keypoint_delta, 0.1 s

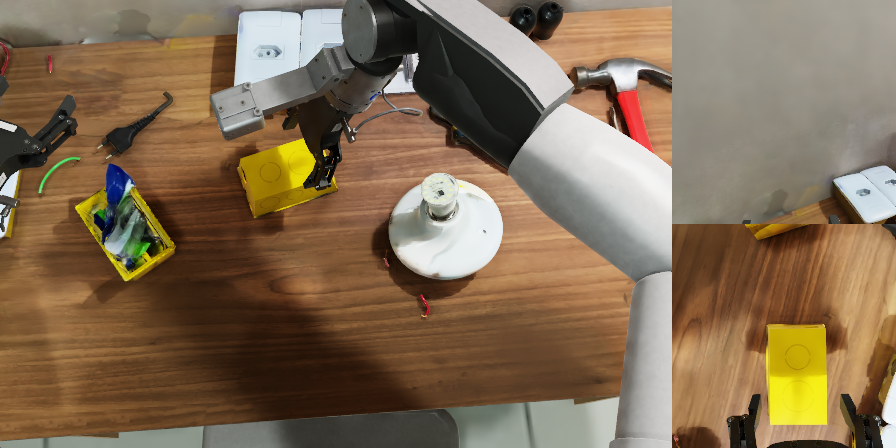R -40 874 342, -33 94 -11, -32 0 95, 70. L -312 740 346, 32 25 91, 95 -3 -32, 70. Camera 952, 0 96 28, 100 0 0

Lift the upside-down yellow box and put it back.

R480525494503502500503502500
